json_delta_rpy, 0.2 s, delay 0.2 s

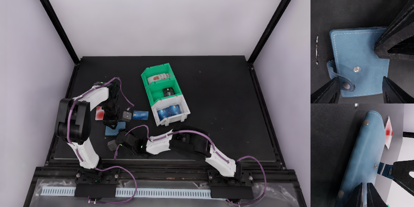R 221 217 31, 65 56 -51, 38 34 86, 4. L 254 253 55, -21 -1 -98, -98 -3 21, 45. Camera -170 11 970, 51 3 -86, 2 -100 -2

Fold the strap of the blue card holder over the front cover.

{"right": {"grip": 0.05}, "left": {"position": {"x": 1.0, "y": -0.5, "z": 0.4}, "rotation": {"roll": 0.1, "pitch": -0.3, "yaw": 0.0}, "grip": 0.51}}
